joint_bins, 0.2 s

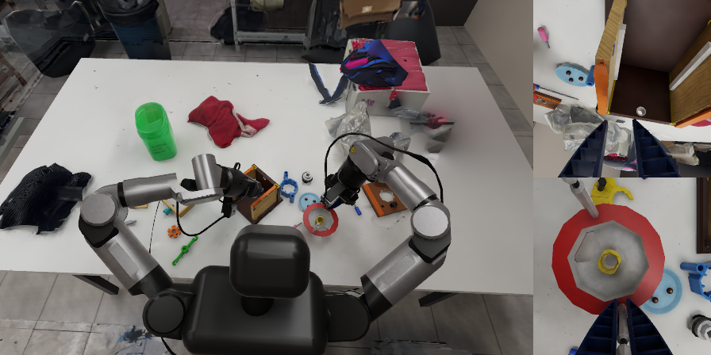R joints -116 -78 100 -85 48 -84 -19, 382 -225 113, -14 28 -95, 70 71 11, 10. L joints 62 146 92 -118 -83 -48 45, 420 28 158, 42 -44 -79, 55 82 -16, 27. Camera -130 -32 1051, 55 3 -83, 5 -100 0

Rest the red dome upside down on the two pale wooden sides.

125 125 127 123 125 133 141 0 130 124 128 127 128 132 122 69
